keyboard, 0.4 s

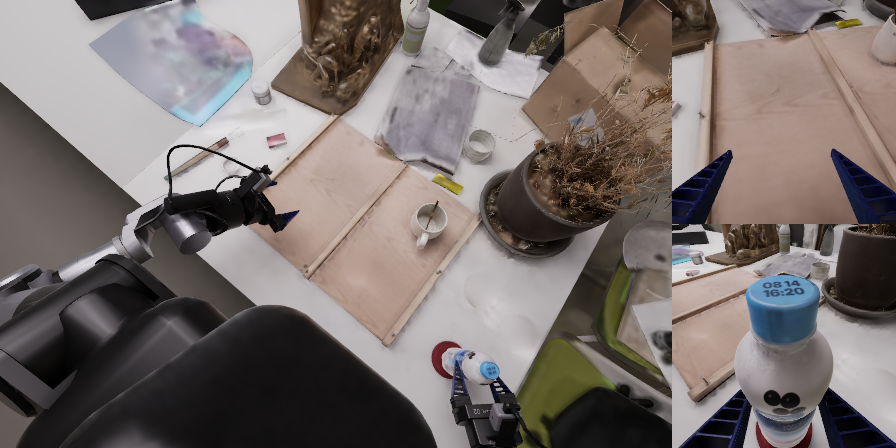R 290 741 -68, -5 38 92, 100 -1 5, 57. L -135 778 337, 66 58 47, 60 -3 -80, 103. Camera 879, 0 95 32, 100 0 0

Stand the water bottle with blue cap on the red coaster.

R> f18 x41
